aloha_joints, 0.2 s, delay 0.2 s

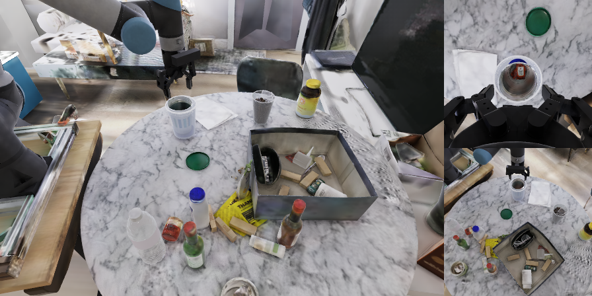R joints -168 -76 112 -126 -90 67, 477 243 192, 0 0 -100, -81 -58 0, 85. Camera 516 -519 623, 11 72 -69, 99 -15 0
[-2.925, -1.328, 1.957, -2.199, -1.568, 1.163, 1.00]

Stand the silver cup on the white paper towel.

[-2.922, -1.289, 1.981, -2.263, -1.568, 1.022, 0.50]
